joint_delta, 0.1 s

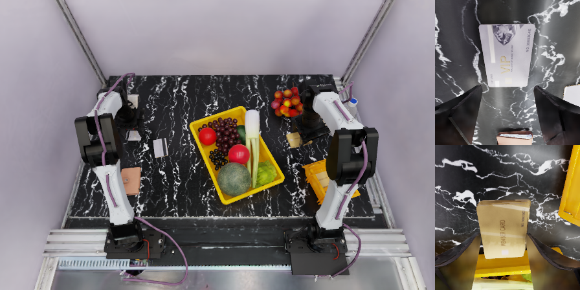R joints 4 111 90 -67 14 78, 367 -290 98, 6 -24 -97, -97 -26 0, 55. L joints 9 128 101 -53 2 10, 430 381 27, 17 0 -99, -1 -100 0, 65. Camera -172 14 963, 50 1 -86, 0 -100 -1

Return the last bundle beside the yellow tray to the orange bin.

R456399395511496430490 L500500500500500500501
